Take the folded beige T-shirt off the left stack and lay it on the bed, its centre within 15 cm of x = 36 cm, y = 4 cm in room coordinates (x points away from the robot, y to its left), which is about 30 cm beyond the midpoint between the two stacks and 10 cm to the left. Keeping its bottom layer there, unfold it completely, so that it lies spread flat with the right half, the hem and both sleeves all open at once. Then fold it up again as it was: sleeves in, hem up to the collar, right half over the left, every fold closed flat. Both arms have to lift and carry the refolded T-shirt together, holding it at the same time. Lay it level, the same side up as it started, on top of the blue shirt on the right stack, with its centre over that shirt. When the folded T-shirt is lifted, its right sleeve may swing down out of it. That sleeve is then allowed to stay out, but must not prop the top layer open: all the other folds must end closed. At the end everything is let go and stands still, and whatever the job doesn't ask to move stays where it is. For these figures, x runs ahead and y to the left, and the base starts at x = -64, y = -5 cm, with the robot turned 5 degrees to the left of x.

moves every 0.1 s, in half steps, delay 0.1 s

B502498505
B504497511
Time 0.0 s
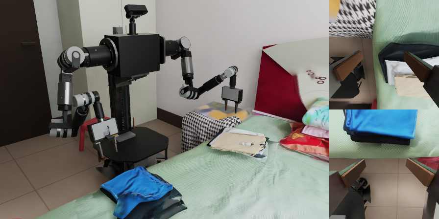C520 R431666542520596481426502432074e368653590 L620661686503600502567499426075e554635710 E500554

B507495516
B508494519
B509494521
B509494521
B509494521
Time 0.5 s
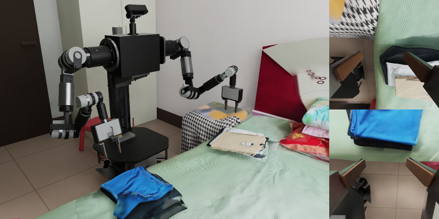C520 R438666540521596481429502430074e372653586 L621661691503600502570499428075e555635712 E500554

B509494522
B509493522
B509493522
B509493522
B509494522
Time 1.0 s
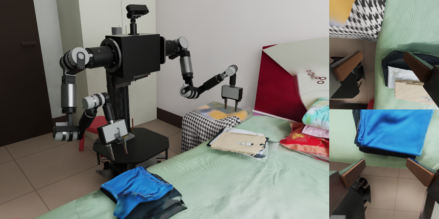C520 R446666537522596482433502426074e379653579 L622661697503600502573499432075e555635714 E500554

B509494522
B509494521
B509493522
B509493522
B509493522
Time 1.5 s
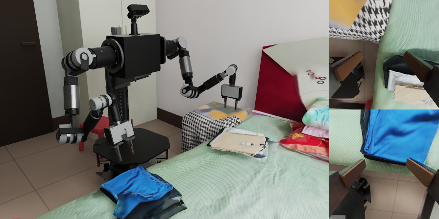C520 R456666534523596484437502423074e387653573 L623661703503600502577499436075e555635717 E500554

B509493522
B509494522
B509494522
B509494521
B509493522
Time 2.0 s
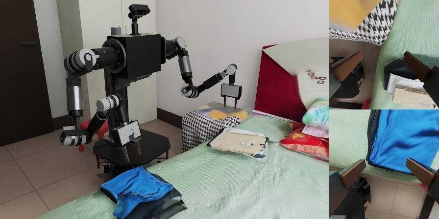C520 R465666532523596485440502420074e393653568 L624661709503600502579499439075e555635719 E500554

B509493522
B509493522
B509493522
B509494522
B509494521
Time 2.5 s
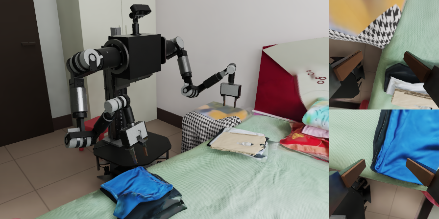C520 R474666530524596486444502417074e401653562 L624661715502600502582499443075e555635722 E500554

B509494521
B509493522
B509493522
B509493522
B508493522
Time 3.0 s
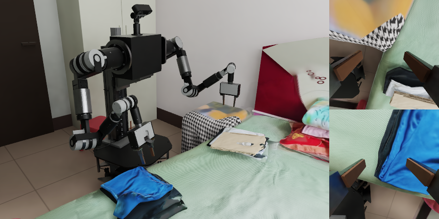C520 R483666529525596487449502414074e409653558 L624661721502600503585499447075e554635724 E500554

B508493522
B508493521
B509494521
B509494522
B509494522
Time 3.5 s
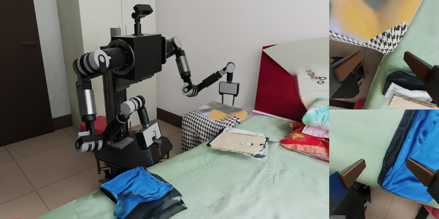C520 R492666528525596488453502412074e417653553 L624661726502600503588499452075e554635727 E500554

B509493522
B509493522
B509493522
B509493522
B508493522
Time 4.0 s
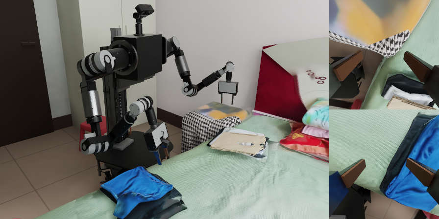C520 R502666528526596490457502410074e425653549 L623661733502600503590499456075e553635730 E500554

B508493522
B508494521
B509494521
B509493522
B509493522
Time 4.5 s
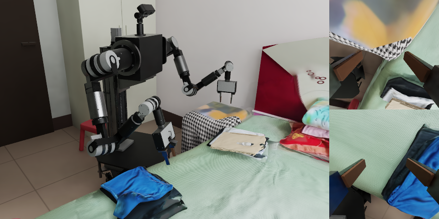C520 R511666528526596491462502408074e433653545 L622661738502600503592499461075e553635732 E500554

B509493522
B508493522
B508493522
B508493522
B509493521
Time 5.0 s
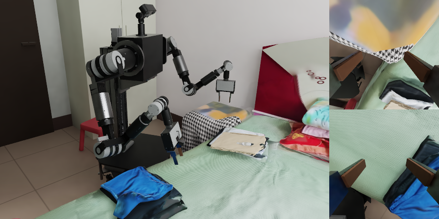C520 R520666529527596492466502406074e442653542 L621661744502600503594499465075e552635734 E500554

B509493521
B509493522
B509494522
B508494522
B508493522
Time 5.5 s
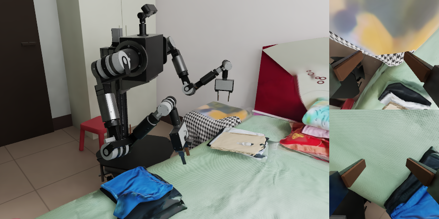C520 R530666530527596493471502404074e451653539 L619661750502600503595499470075e551635737 E500554

B508493522
B509493521
B506495516
B504496510
B502498506
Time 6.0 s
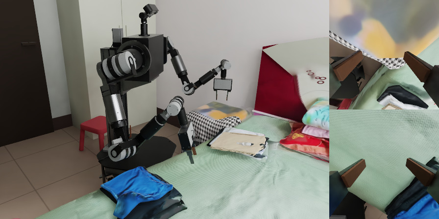C520 R538666531527596495475502403074e458653537 L618661755501600503597499474075e550635739 E500554

hold
hold
hold
hold
R504498507503502497477 L502500491500504500460
R508498515505502495477 L501500481500508498460
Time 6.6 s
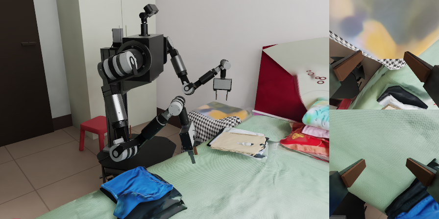C520 R539665532528596496475503403060e458654540 L618661755502600503596499473052e549636739 E500554

R524494547518508483492 L504500441502528493465e484516510
R542488578530514472500 L507498405503546489477e481522513
R547486595535514468500 L507500389503554487491
R549486603539516467500 L508500378503558487500
R549486603539516467500e445508602 L508500376503558489500e501508512
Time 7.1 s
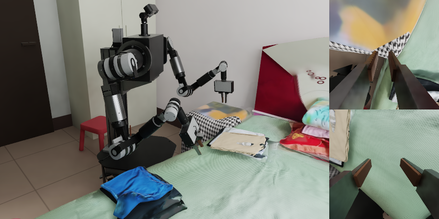C520 R551662553553583515469536412053e452656559 L620661730514599502576491436018e546638739 E500554

R549486603539516466500e436500605 L508498376503558487500e515506525
R549488603539516466500 L509498380503558487500
R547488604539516467500 L509500378503558487500
R549488603539516467500 L508498376503558487500e534486512
R548488601539516467500 L508498376503558487500e548478519
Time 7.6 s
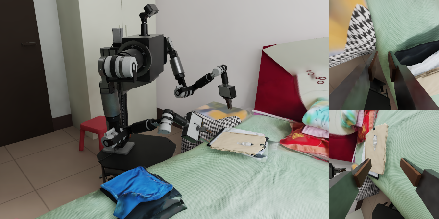C520 R567656580581550529477574437053e437654587 L622660694525597493527486405017e550636740 E500554

R554502583532512473500e457486535 L511496380504558484500
R560516565526508479500e482502492 L509496378505558486500
R560524543519506485500 L509498382503556487500e549458492
R561528528514504490500 L510498384503552487500e554452495
R539516517509502494500e517512469 L510508407504540491500
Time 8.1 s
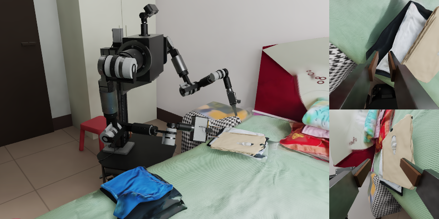C520 R583660595592526530489590458052e432652595 L625660660530593480471489405017e561628739 E500554

R518506508e503514462 L506514424502530493500
R507506502 L504518435500524494500
L504522443501520496500e527468491
L504524443501520496500e528464489
Re495506479 L507522447503518495500
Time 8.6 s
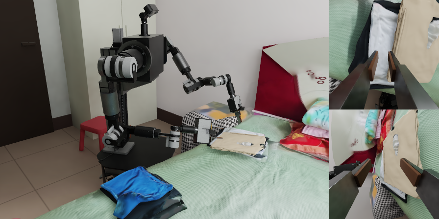C520 R586661597592524531489591460052e434654590 L627667640529592473447492416017e567619733 E500554

Re494506475 L504520450503516495500
L504518451501516496500
L500512469500510498500
L501504487500504500500
L501502496e511490501
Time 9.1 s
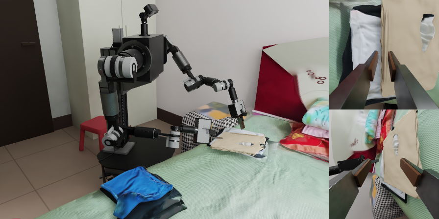C520 R586661596592524531489591460052e434654588 L627670631529591471439494421017e568614728 E500554

Re496504483 Le510492506
Re497504486
hold
hold
hold
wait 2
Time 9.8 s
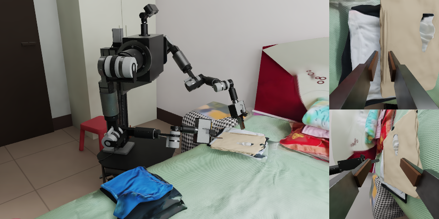C520 R586661596592524531489591460052e434655586 L627670631529591471439494421017e568613727 E500554

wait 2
L505508495
L508516490500502498500
L511526485
L515536484
L510526489
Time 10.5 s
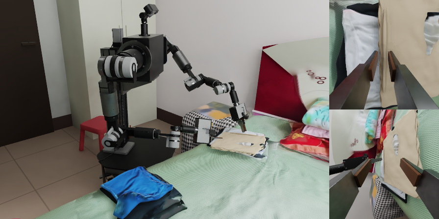C520 R586661597592524531489591460052e434655586 L630676628529591470438494422017e568611725 E500554

L505516495
L503510495
L501506498
hold
hold
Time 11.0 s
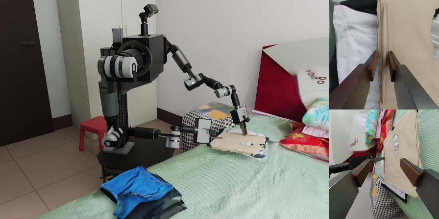C520 R586661597592524531489591460052e434655586 L631678627529591470438494422017e567610723 E500554

L500500500500500500483
L500500500500500500483
L500502500502500500491
L500502500502500500492
L500500500500500500494
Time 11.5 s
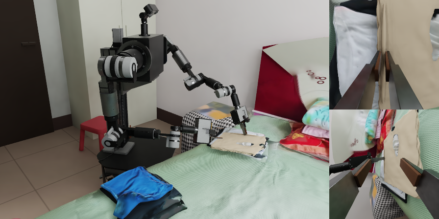C520 R586661597592524531489591460052e434655586 L631678627530591471438495422006e567610722 E500554

L500500502500500500495
L500500502500500500495
hold
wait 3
L500500500498500500495
L500500500495500503495
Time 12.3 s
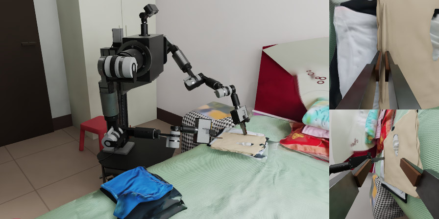C520 R586661596592524531489591460052e434655586 L631678627529591470438494422006e568610724 E500554

R500498500 L500498502489502507495
R500498500500502498500 L500496502486504510495
R500498498 L503496503483504515495
Re498504484 L503496503479504516495
R501498498e499504482 L503498505479504516495e525502541
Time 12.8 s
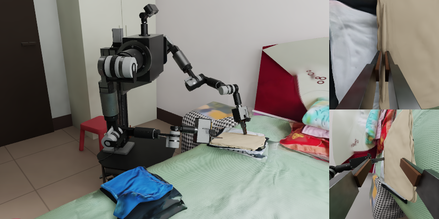C520 R586661596592524530490591460052e433655586 L631677627518588456437476426006e570613730 E500554

L503498505478506518495e527496541
R504498501 L508498506477506516495
R509498502 L505498505477504516495
R529504507 L503498505486502512495
R547510513 L503498503493500506495
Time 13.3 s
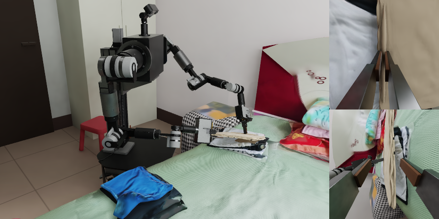C520 R589661597592524530489591460052e436655584 L631677628503580440439454436006e574613737 E500554

R554510517 Le514490513
R554510517 Le516486513
R536506512e532504486 L504498501
R520502507e516504482
R509500502500500498460
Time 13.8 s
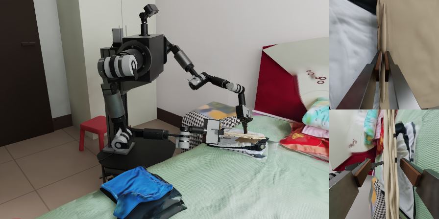C520 R600664601592524530490591460052e446656583 L632677629502579439440452436006e576612739 E500554

R502498500500500498460
R500500500500500500471
R500500500500500500483
R500500500500500498492
R500500500500500498492
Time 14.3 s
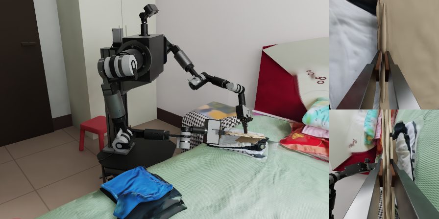C520 R600664601593523530491591460008e446656582 L632677628502579438439452437006e575612739 E500554

R500500500500500500493e500498508
Re500498510
hold
hold
hold
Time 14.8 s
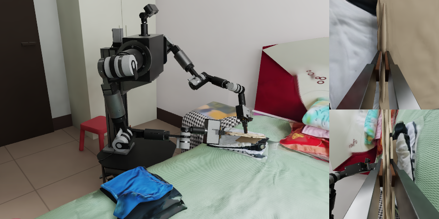C520 R600664601593523530491591460008e446656583 L632677628502579438439452436005e576612739 E500554

hold
L500500500500500500518
L500500500500500500518
R500486500 L500472516500500500506
R500474500 L500442531
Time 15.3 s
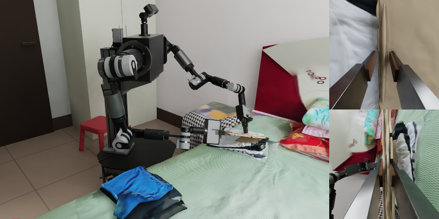C520 R600663601593523530491591460008e447656584 L632674630502579438440452436022e577611742 E500554

R500444492 L499416544
R500418484500502502493 L499396552
R497406457501506504492 L502388547
R495398437503506503492e535500485 L503384538
R491408424503508503492e541506457 L504382532
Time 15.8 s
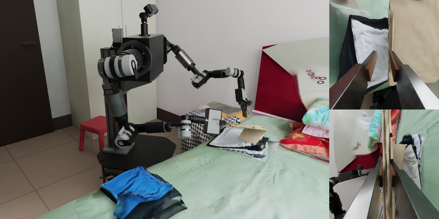C520 R599641593592525528487591461008e452654587 L631646642502579439440452436022e582609754 E500554

R488420412500508506492 L501380531
R480456396501506506492 L501412520
R472490381501508504492 L503444512
R467510376501508506492 L501474506e501496496
R467518374502508508492 L500494502e496506493
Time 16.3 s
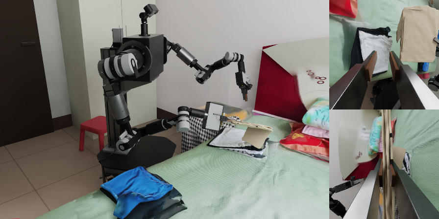C520 R592633564592531523479591463008e457656572 L632626647502579439440452436022e587602758 E500554

R466522372500508508492
R466520372501506506492
R467520376501506506492
R468522378502508508492
R485534417501506506492
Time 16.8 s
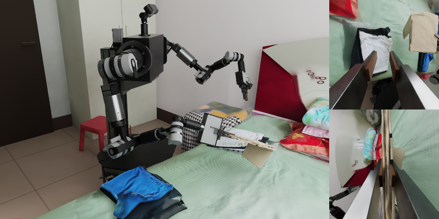C520 R583639530591537518470589466008e454657556 L631626647502579438440452436022e587602757 E500554

R506548457
R525562502
R539570531
R536572536
R531572533e509502545
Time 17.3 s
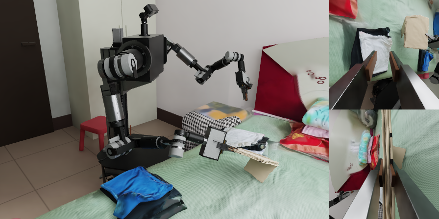C520 R590658530591538516469589466008e452657557 L631626647502579438440452436022e587602757 E500554

R518572522e503502536
R509570510
R503556505
R501542504
R500524500
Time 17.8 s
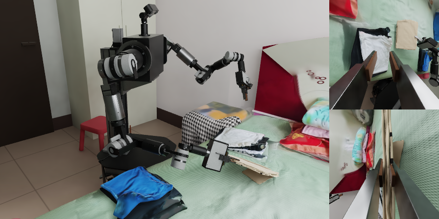C520 R593672532591538516469589466008e452657562 L631626647502579438440452436022e587602757 E500554

R498508500
R500502500500502500540
R500500500500502500540
R498512499497500505525
R494526493492500510500
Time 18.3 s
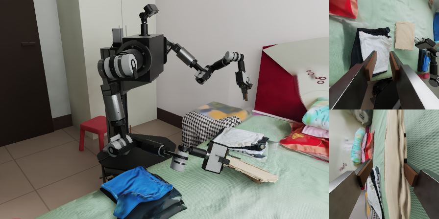C520 R592675532591540515468588465050e452657562 L631626647502579438440452436022e587602757 E500554

R491542488485500516500
R488556486480502519500
R485552483480502517500
R483546482484500517500
R477526475492500510500
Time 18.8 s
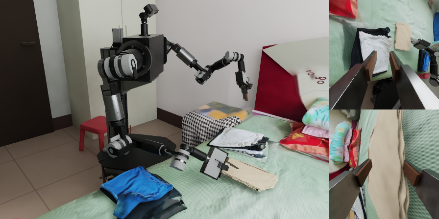C520 R588688528583556507454574452051e451657560 L631626647502579438440452436022e587602757 E500554

R472506470
R475478473498500500493
R479454481499500502493
R506458517489500515469
R533468549480500528471
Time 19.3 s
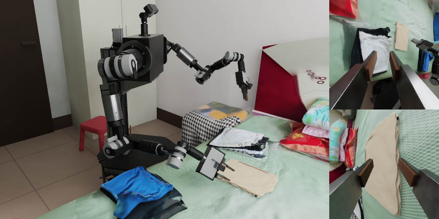C520 R583683524578562504448568448026e455656559 L631626647502579438440452436022e587602757 E500554

R556474575474500537490
R568484590470498543500
R572482595470498543500
R572482595470498543500
R568488590471498540500
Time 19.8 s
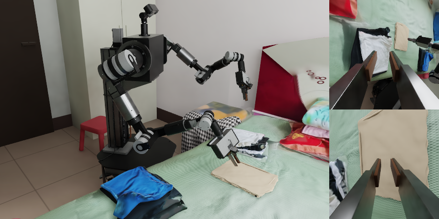C520 R599680548545588483429524434017e487647568 L631626647502579438440452436022e587602757 E500554

R562498583474498537500
R554512573477498533500
R547520564481498530500
R532514544486498520500
R518504524492500510500e541460498
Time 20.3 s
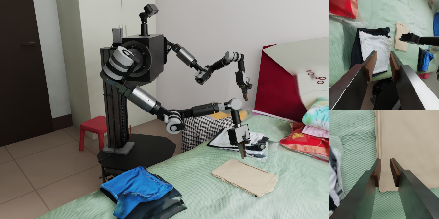C520 R612684567517592465428488432017e515627578 L631626647502579438440452436022e587602757 E500554

R507504511e518482491
R503498497
hold
hold
R503510497
R505520495498502499500
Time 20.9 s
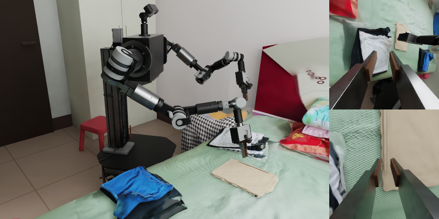C520 R613685567516592464428486432017e519623578 L631626647502579438440452436022e587602757 E500554

R505532488496502499500
R509542485496502499500
R505530488
R502518491
R502512493
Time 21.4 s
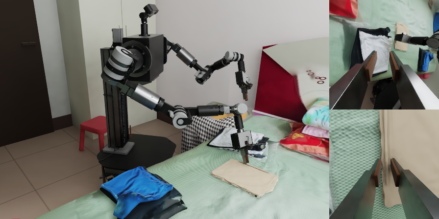C520 R615693564517591461427485433017e520623577 L631626647502579438440452436022e587602757 E500554

R501506496
hold
Re501500489
R500500500500500500483e501500489
R500500498500500500483
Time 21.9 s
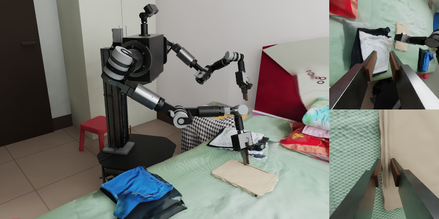C520 R615694563517591461427485433009e520622576 L631626647502579438440452436022e587602757 E500554

R499500502500500500492
R499500504500500500495
R499502502500500500495
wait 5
R499496502504500499496
R499490502505500497496
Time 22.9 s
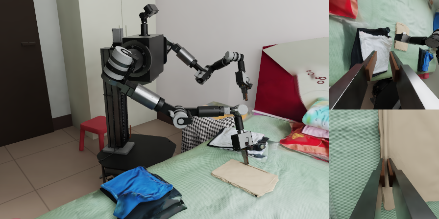C520 R615693564517591462427486433004e518625575 L631626647502579438440452436022e587602757 E500554

R498474499510498489496
R494460500516498482496
R486444493524498473496
R481428490531496467496e430564458
R467416482538496462496e414566451
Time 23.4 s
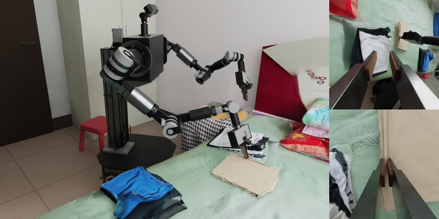C520 R613679562537591480428515432004e504637570 L631626647502579438440452436022e587602757 E500554

R456404472541496457496
R445410460542496454496
R437418454544496452496
R427432446544496452496
R419442442544494454496
